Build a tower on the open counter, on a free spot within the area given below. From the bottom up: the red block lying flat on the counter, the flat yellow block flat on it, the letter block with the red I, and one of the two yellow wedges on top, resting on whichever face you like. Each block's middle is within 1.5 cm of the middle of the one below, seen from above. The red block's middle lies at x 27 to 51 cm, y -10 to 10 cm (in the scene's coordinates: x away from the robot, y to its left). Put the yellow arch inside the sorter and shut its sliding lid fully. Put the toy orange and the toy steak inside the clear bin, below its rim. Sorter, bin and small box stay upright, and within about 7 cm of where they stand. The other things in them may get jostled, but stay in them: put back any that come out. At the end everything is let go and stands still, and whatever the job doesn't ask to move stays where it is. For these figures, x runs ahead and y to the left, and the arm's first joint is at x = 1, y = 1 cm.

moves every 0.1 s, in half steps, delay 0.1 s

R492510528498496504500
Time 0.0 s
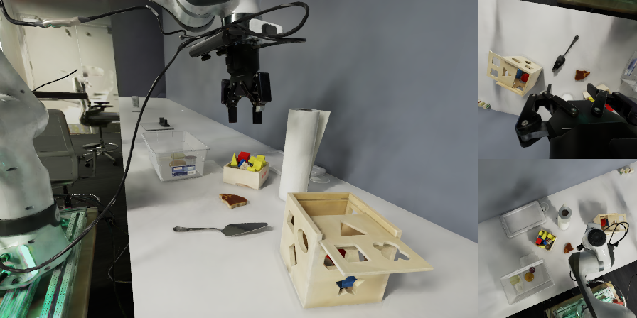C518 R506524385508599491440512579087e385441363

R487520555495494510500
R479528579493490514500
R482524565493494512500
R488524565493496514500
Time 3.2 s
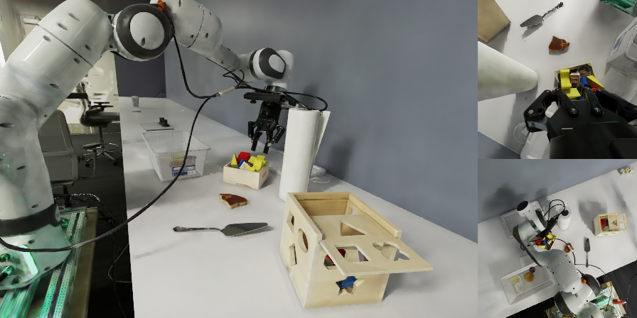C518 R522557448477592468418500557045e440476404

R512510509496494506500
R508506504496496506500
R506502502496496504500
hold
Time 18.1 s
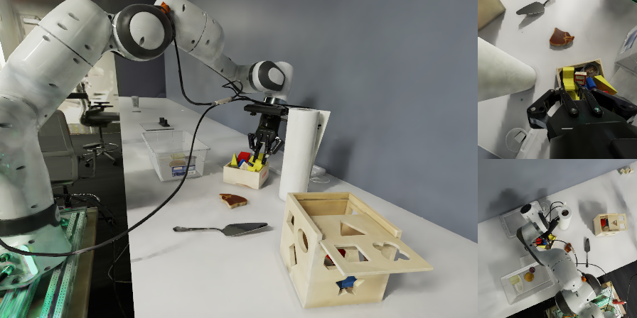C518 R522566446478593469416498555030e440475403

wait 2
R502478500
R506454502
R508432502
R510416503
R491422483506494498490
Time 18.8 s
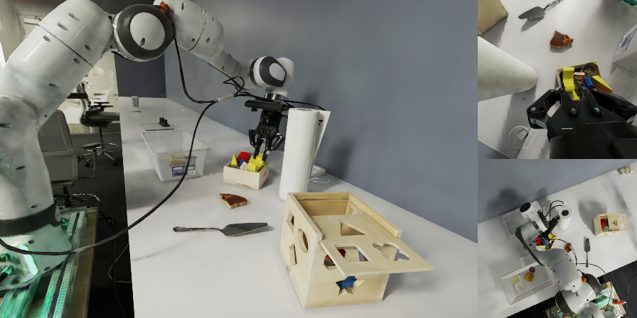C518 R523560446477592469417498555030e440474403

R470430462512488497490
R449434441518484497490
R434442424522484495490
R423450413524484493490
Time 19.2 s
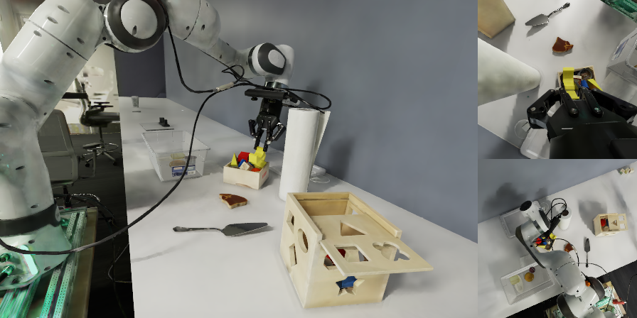C518 R521552442480594472414497551030e435467398

R413458411526484494490
R424472431522488495490
R426476430524488495490
R430478426524486493490
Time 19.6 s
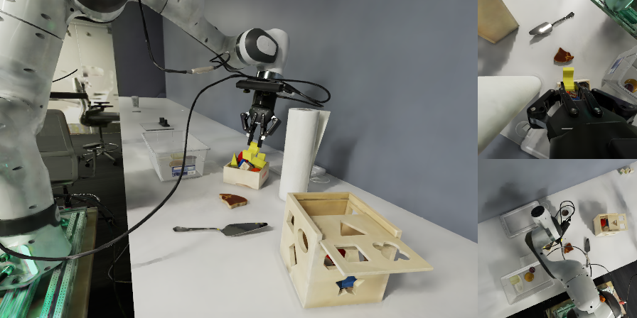C518 R515547432483596477411495546030e425455389

R433476416526484494490
R444478433522488493490
R448476429524488493490
R452476425527486492490
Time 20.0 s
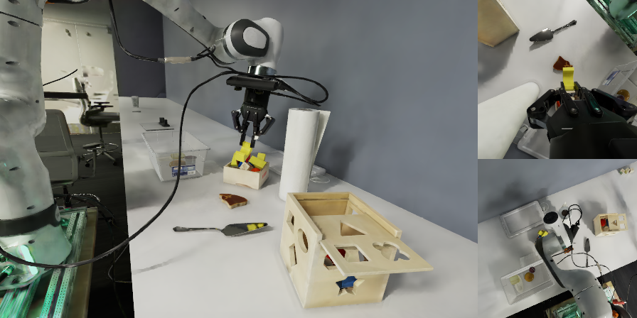C518 R508544421485598484408492539030e414447381

R455474413529486492490
R462478430525488491490
R468476428525488489490
R474476426525486489490
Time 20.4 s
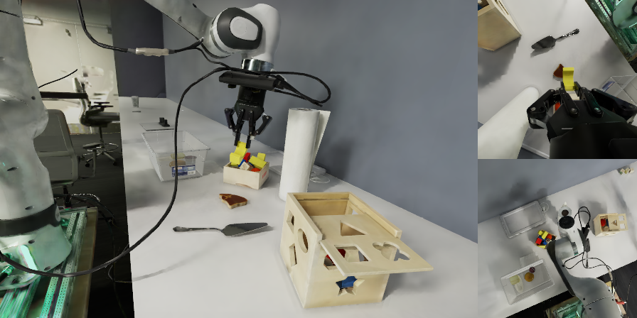C518 R505542410487599491406490533030e406444375

R479474417527486490490
R482478435523490489490
R490476433525490489490
R498476434525488489490
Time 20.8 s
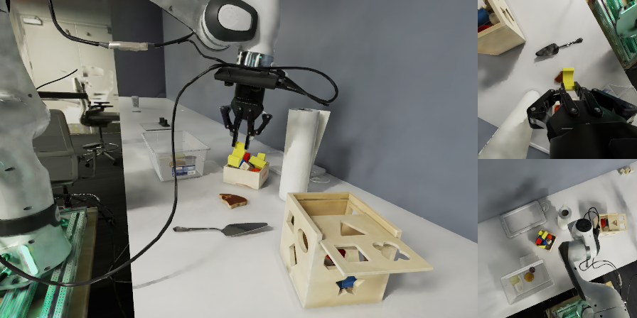C518 R504539399488599498404489527030e399442370

R507476422527486488490
R505480440523488489490
R515480441525488487490
R523478441525486487490
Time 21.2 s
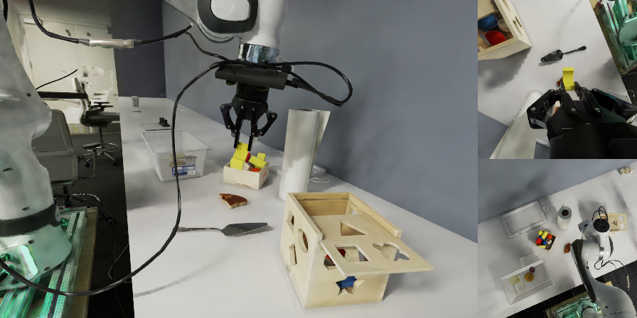C518 R506537388490599506403489521030e397441367

R534476432527486488490
R531478446521490489490
R543478446521490489490
R555480449523488489490
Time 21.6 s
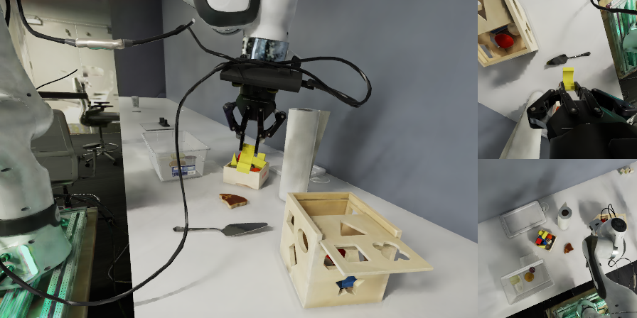C518 R509535378492599514402490514030e397442365

R565480444525484491490
R555484453520488493490
R559484451520488495490
R567484454520486493490
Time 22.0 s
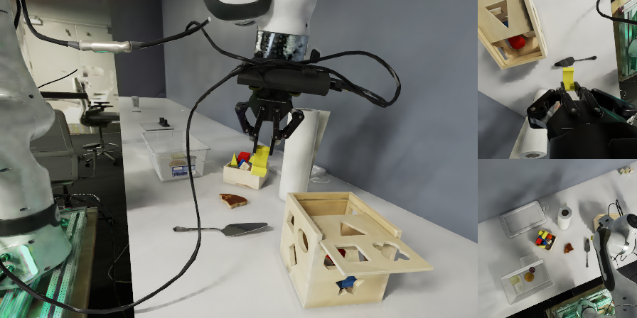C518 R516534370494597522401492508030e403443365

R577480448522484493490
R563484458518488495490
R569484458518488495490
R575486458520486493490
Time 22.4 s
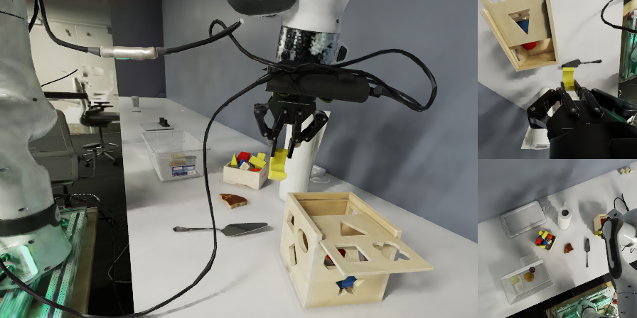C518 R526533362494595530400493501030e414446365

R581484457522486493490
R570484460518488493490
R564490462516488493490
R556492469516488493490
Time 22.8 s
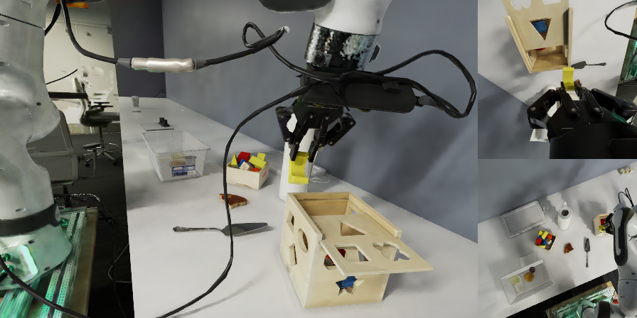C518 R535532357494593537400495495030e424451364

R550490473514490493490
R544490474514492493490
R537488478512492493490
R531486482512494495490
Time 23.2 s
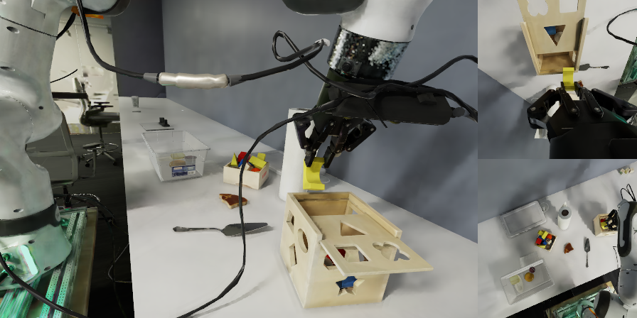C518 R540533353493591541400496491030e431456362

R529486486510494495490
R527486488510494493490
R527486488510496493490
R523486487510496493490
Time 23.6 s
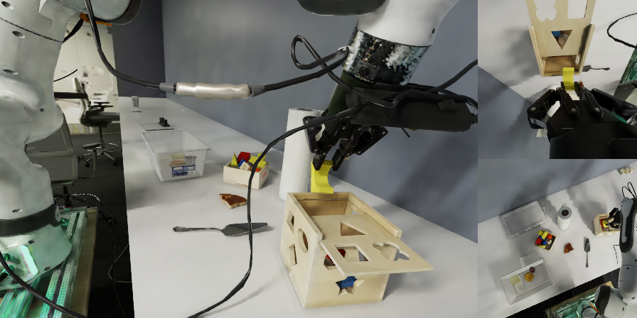C518 R543534351492590543401497489030e435459361

R519486491510496495490
R514484495508498494490
R510484497506498494490
R508484498506498494490
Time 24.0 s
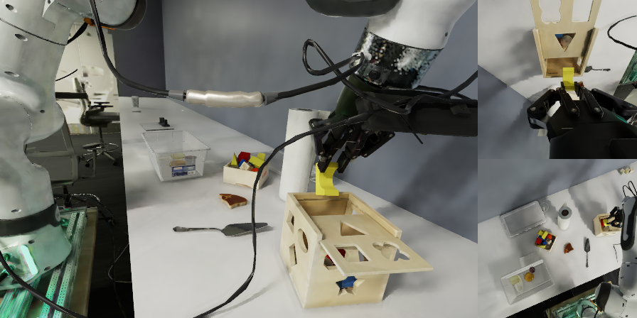C518 R545534350492590544401497488030e437461360

R506482500506498494490
R506482498506498494490
R504486498506500494490
R502490498504500496490
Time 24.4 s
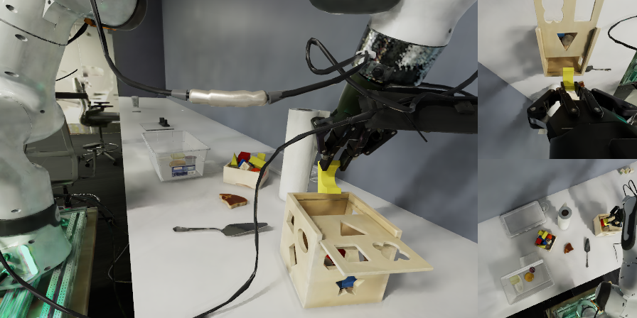C518 R545533350493589545401499488030e438461360

R500496500
R498498504
R498498504
R498498504
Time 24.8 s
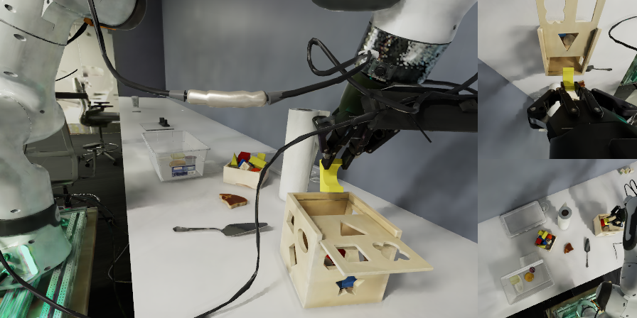C518 R546532350494588546401500488030e438461359

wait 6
R498508496
R498518494
R498540492
R499558490
R503576488
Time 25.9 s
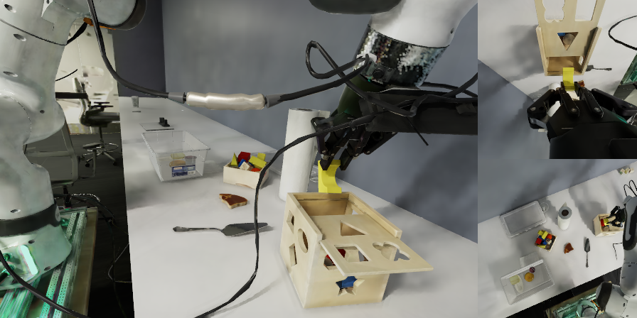C518 R545534350493588547401499487030e438461359

R509588488
R511570491
R512566493
R514558493
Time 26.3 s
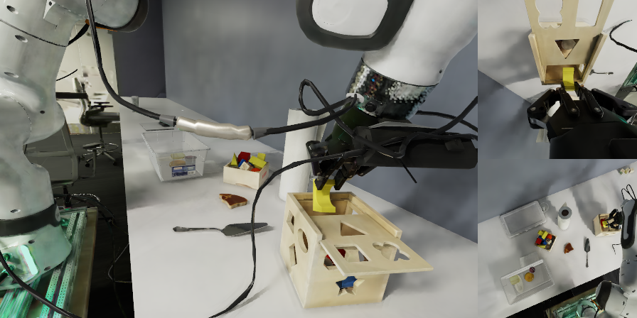C518 R544543349492588547401498487030e439462359

R514556493
R514546495
R514542495
R514540493
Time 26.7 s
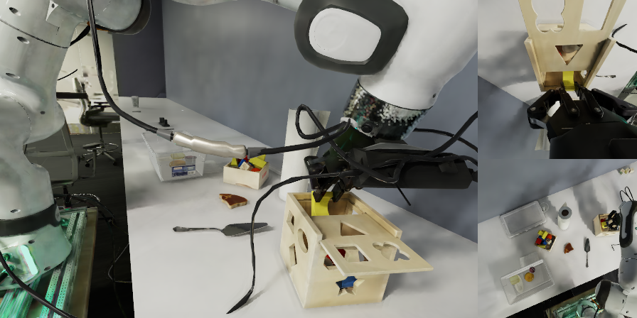C518 R544549349492588547401498487030e440463359

R514538493
R514538493
R514538493
R514536493
